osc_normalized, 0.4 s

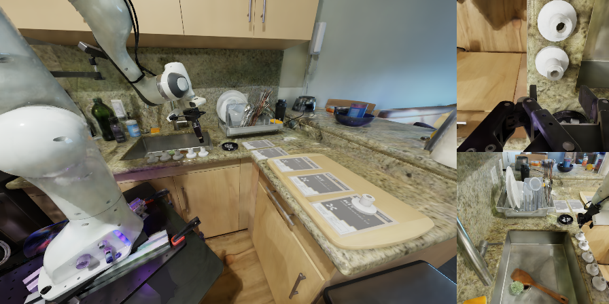R 446 119 264, 18 -13 -98, 57 82 0, 51. Camera 41 -440 534, 66 60 -46, 66 -75 -2

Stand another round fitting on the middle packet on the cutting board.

[0.001, -0.002, 0.000, 0.000, 0.000, 0.000, -0.21]
